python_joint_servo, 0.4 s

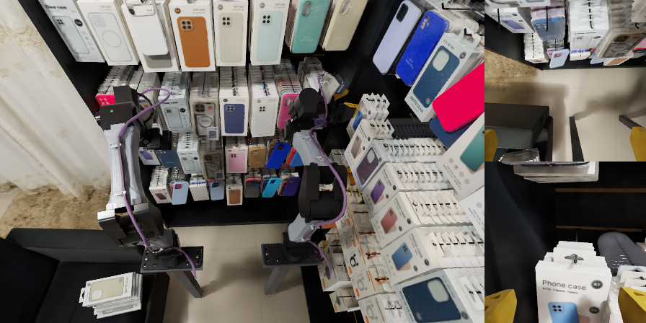R joints -1 87 68 49 78 -31, 346 -380 718, 15 -98 10, -99 -15 1, 68. L joints 12 78 96 -83 5 11, 279 253 598, 44 0 -90, -1 -100 -1, 93. Camera -245 -3 1192, 60 -5 -80, -5 -100 2
right.servo_j([-0.025, 1.514, 1.192, 0.854, 1.366, -0.535])
right.gripper.move(0.068)
left.servo_j([0.204, 1.363, 1.683, -1.445, 0.091, 0.192])
left.gripper.move(0.093)

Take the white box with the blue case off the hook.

right.servo_j([-0.066, 1.549, 1.249, 0.883, 1.374, -0.559])
